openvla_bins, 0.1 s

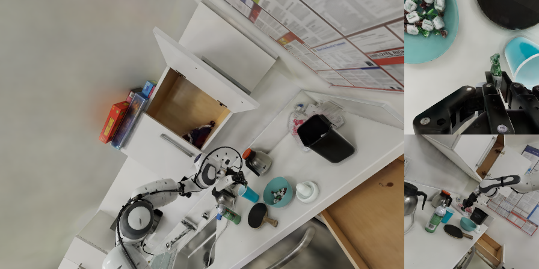R 259 295 989, 83 48 28, -55 59 59, 14. Camera 637, -82 -57 -9

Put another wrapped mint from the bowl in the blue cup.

123 132 137 121 121 125 1
